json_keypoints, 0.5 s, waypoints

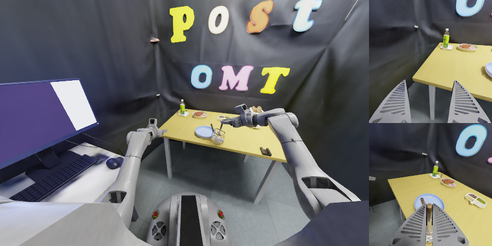R 477 -266 232, 80 41 -44, 53 -83 17, 14. L 514 234 131, 90 1 -44, 0 -100 -2, 119. Base. Camera -242 24 588, 89 0 -46, 0 -100 0
{"right": {"points": [381.2, -316.2, 284.8, 467.9, -252.4, 229.2, 485.6, -280.4, 234.8]}, "left": {"points": [406.1, 233.6, 184.0, 513.6, 165.1, 129.7, 514.1, 303.7, 132.8]}, "base": [0.0, 0.0, 0.000]}

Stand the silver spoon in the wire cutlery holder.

{"right": {"points": [381.7, -318.1, 248.6, 471.7, -259.9, 193.8, 482.2, -276.5, 197.1]}, "left": {"points": [406.1, 233.6, 184.1, 513.6, 165.2, 129.8, 514.1, 303.7, 132.9]}, "base": [-0.2, -0.1, -0.001]}
